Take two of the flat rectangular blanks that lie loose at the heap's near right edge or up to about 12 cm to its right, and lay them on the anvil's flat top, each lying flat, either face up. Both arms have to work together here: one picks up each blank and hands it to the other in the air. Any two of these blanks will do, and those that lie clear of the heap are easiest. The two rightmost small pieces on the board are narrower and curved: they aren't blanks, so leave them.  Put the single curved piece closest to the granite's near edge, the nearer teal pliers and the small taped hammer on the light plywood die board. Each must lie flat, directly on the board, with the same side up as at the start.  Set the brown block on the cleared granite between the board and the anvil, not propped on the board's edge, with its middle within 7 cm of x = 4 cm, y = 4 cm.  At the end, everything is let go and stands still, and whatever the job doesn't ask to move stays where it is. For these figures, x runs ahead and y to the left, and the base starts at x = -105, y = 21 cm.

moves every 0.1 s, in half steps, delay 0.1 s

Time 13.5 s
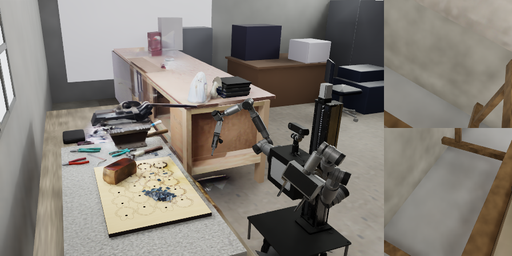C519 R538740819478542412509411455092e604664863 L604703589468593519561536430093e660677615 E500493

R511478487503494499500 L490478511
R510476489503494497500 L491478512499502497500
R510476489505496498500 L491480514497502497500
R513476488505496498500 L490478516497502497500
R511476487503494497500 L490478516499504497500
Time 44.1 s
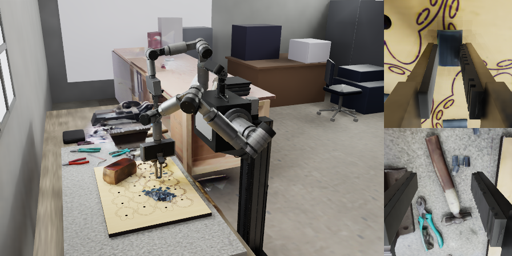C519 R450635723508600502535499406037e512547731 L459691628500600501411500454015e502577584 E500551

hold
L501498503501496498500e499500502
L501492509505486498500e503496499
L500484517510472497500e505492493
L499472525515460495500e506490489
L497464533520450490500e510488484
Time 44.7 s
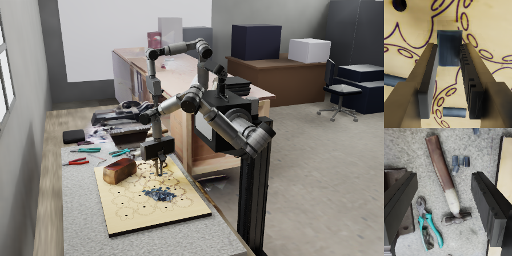C519 R450635723508600502535499406037e512547731 L460688631502600506419505442015e502576583 E500551

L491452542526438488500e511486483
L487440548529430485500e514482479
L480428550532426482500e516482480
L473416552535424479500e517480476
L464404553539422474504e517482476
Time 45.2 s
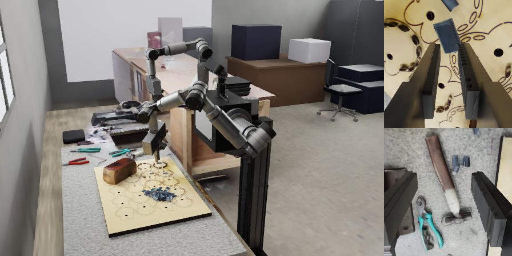C519 R450635723508600502535499406037e512547731 L457673643504594535472534410012e506572578 E500551

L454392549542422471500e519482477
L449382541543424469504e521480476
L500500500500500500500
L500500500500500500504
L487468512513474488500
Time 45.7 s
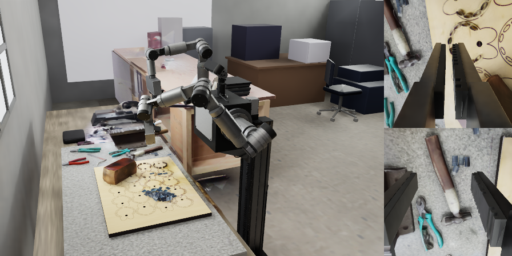C519 R450635723508600502535499406037e512547731 L449655651497583556520556419004e510568574 E500551

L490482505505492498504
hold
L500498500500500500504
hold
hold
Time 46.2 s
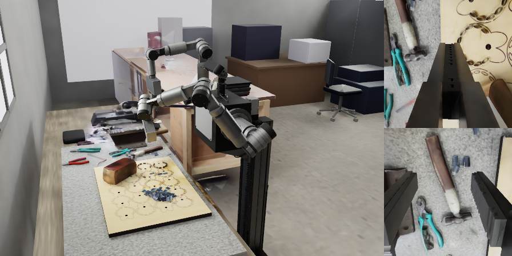C519 R450635723508600502535499406037e512547731 L447652652495580559527558423000e510568573 E500551

L500498500501500498526
L500498500500500500526
L500500500500500500518
L500500500500500500505
hold
hold
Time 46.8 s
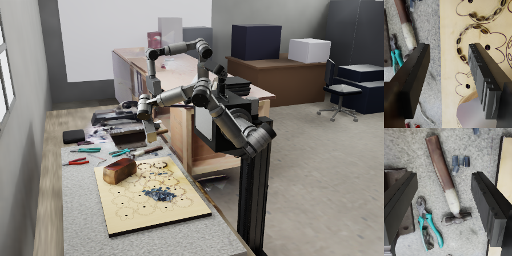C519 R450635723508600502535499406037e512547731 L447652652496580559528558423026e509568575 E500551

hold
L508518501492500497500e497500514
L527564501472504494500e492504552
L543612494450508492500e487510595
L548636479434508495500e488520621
L543630462432506499500e496528622
L530602458444506503500e501530604
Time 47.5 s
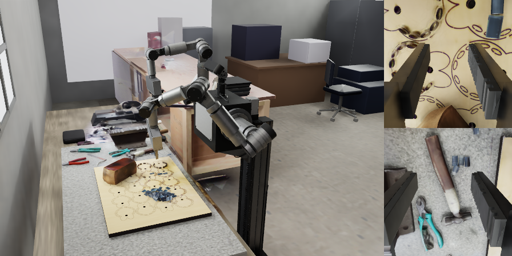C519 R450635723508600502535499406037e512547731 L455673650501596529527528408026e507570591 E500551

L515560469464504504500e504522565
L504522489487502502500e501508526
hold
hold
hold
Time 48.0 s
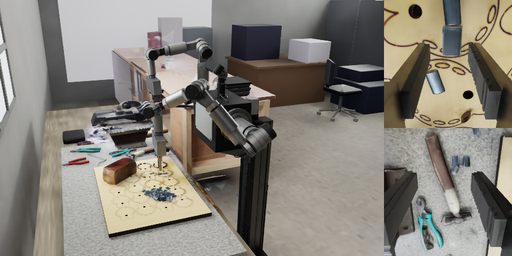C519 R450635723508600502535499406037e512547731 L459688644500600501524501403026e508575606 E500551

hold
L500504500
L500510500
L500510500
L500508500
L500508500
L501508498
L501508498
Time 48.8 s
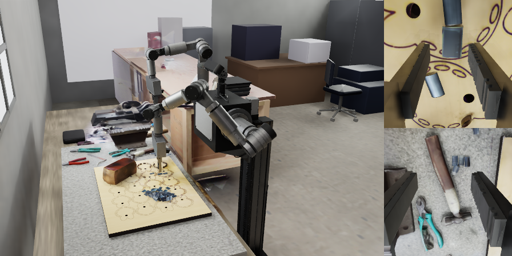C519 R450635723508600502535499406037e512547731 L459690644500600501525501403026e507576606 E500551

L500508500500502500500
L500508500
L500506500e491506488
L500506500e490506488
L502508501
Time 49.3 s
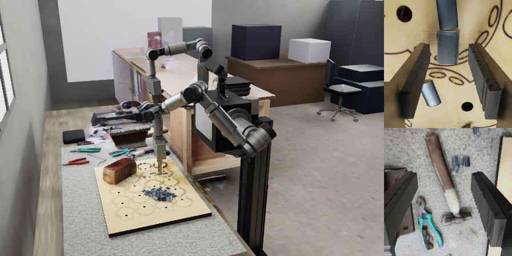C519 R450635723508600502535499406037e512547731 L459692643500600500523500403026e506577606 E500551

L500508500
L500508500
L500504500
hold
hold
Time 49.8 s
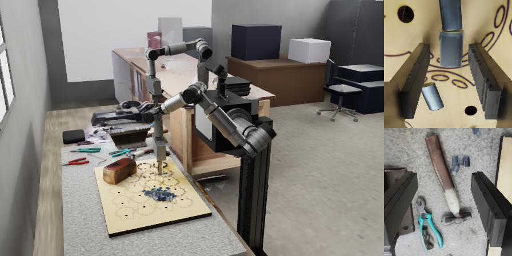C519 R450635723508600502535499406037e512547731 L459694644500600501523501403026e505578605 E500551

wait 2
L500504500
L500508500
L500506500
L500506500
L500504500
hold
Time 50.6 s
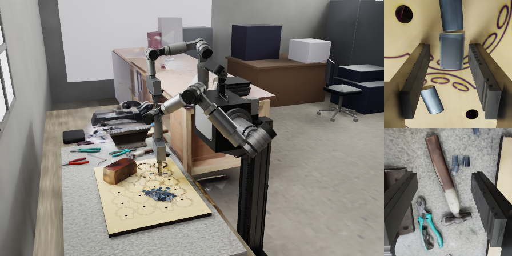C519 R450635723508600502535499406037e512547731 L459695644500600501523501403026e505578605 E500551

L500502500500502500494
L500502500500502500494
L501502498499500502488
L500498500499500502488
L499500502500500500490e494504494
L499502502500502500492e494504494
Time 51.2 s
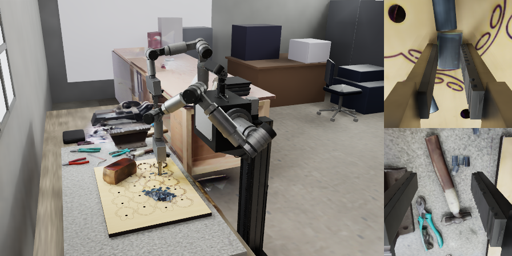C519 R450635723508600502535499406037e512547731 L459695643500600500524501403015e505578605 E500551

L500496500500502500495
L499492502500500500495
L500490500500500500504
L500492500
L500492500
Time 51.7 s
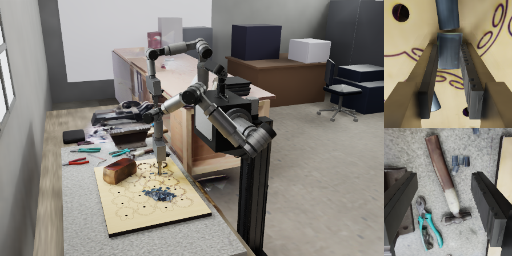C519 R450635723508600502535499406037e512547731 L459694643499600501523501403015e504578604 E500551

L500492500
L500492500
L500492500
L500490500
L500490500e496500488
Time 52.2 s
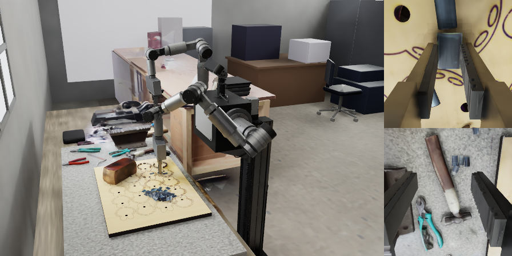C519 R450635723508600502535499406037e512547731 L459693643500600500523500403015e505577604 E500551

L500492500e496500488
L500494500
L500496500
hold
hold
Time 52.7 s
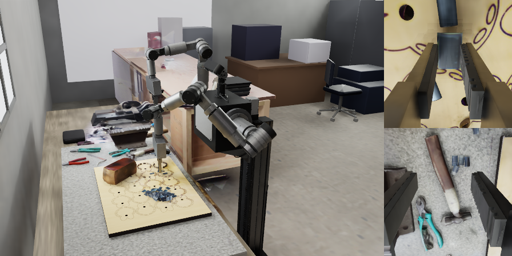C519 R450635723508600502535499406037e512547731 L459691643499600500523501403015e505577601 E500551

hold
L497492508504496499500e500496494
L490470526518484498500e501490475
L480438548536468496500e501480449
L467404562549454494500e504476429
L452368568560446492500e508474414
L438336560569442491500e515476401
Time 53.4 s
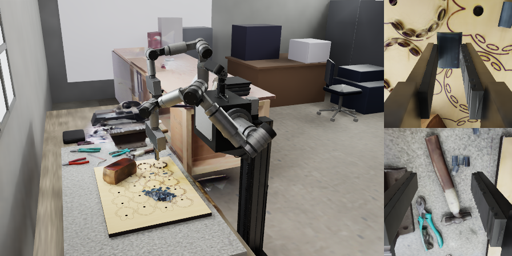C519 R450635723508600502535499406037e512547731 L454674654499595530549526417015e506573590 E500551

L426308539575440487500e519480394
L419292511576442485500e524486394
L421288484574446484500e528492399
L427300461567454484500e528498410
L439330446559464485500e527504427
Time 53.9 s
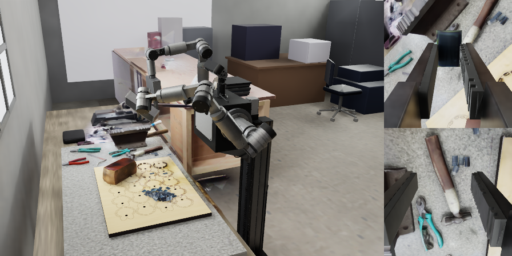C519 R450635723508600502535499406037e512547731 L434621659479557580584553485015e511569564 E500551

L457372448546474491500e522504444
L476424466525484494500e514502467
L492470487510494497500e504502489
L499496497
hold
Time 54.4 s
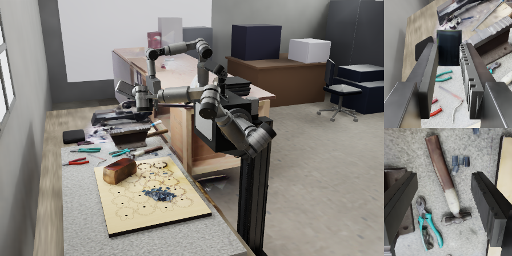C519 R450635723508600502535499406037e512547731 L426597650467534588587547514015e516569552 E500551

hold
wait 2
R502506488497496497500e490498503
R509524458486482486500e461492514
R520542420472468473500e423490525
R536548383456460463500e389494536
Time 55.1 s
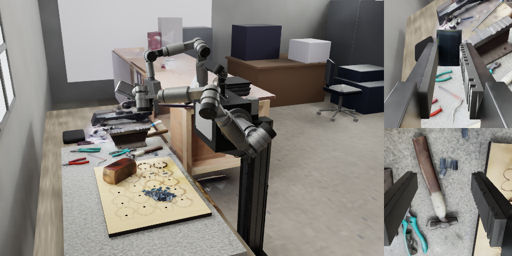C519 R451638717516599496543490410037e505547734 L426597650467534588587547514015e516569552 E500551

R552538357439454457500e362504548
R560512339423456453500e343524558
R556476333411466453500e334546565
R534434340403480456500e336570572
R498396359399496461500e348592579
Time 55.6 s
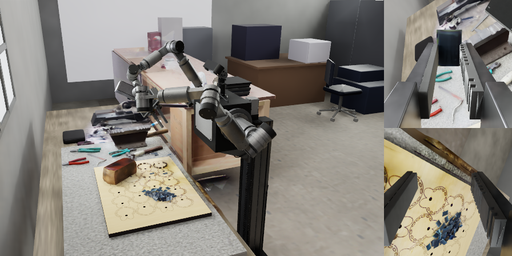C519 R465640676560563451552422464037e467554748 L426597650467534588587547514015e516569552 E500551

R451374389402512467500e366608581
R404370425408526471500e392616582
R369380461419538477500e418616579
R353402496434544483500e446602574
R358430517452542487500e465586562
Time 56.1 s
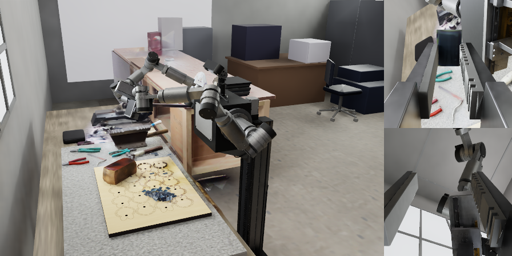C519 R444608653553487416533412534037e437581768 L426597650467534588587547514015e516569552 E500551

R387456525467534490500e479564546
R431478520481520495500e490536526
R474494508494506498500e497514508
R496498501
hold
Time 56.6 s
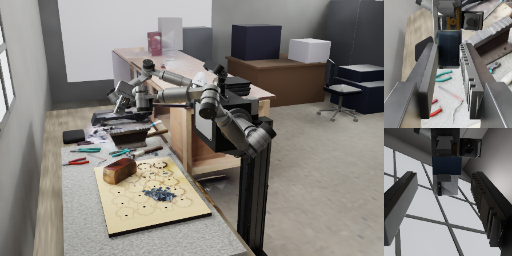C519 R423600657533465412536419546037e432594777 L426597650467534588587547514015e516569552 E500551

hold
hold
R505496491
R511492481
R513492477
R512492479
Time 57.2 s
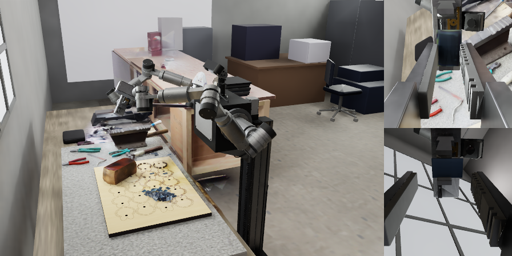C519 R424599655533465412536419546037e432594776 L426597650467534588587547514015e516569552 E500551

R509494486
R506496489
R504496489
R504494489
R504494489
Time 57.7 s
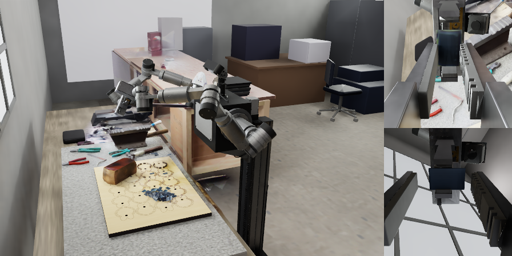C519 R426598651533465412536419546037e432593774 L426597650467534588587547514015e516569552 E500551

R502498494
hold
R500498500499500502494
R500500500499500502494
R500500500500500500488
